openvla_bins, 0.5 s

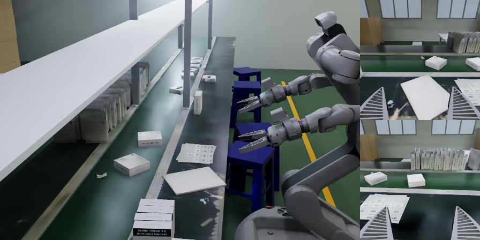R 313 -65 2105, -92 34 21, 9 -34 94, 119. L 248 98 1628, -93 30 23, 12 -33 93, 119. Base. Camera 848, 0 -94 -34

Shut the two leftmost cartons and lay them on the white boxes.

128 128 128 128 128 128 252 128 128 128 128 128 128 253 148 130 128
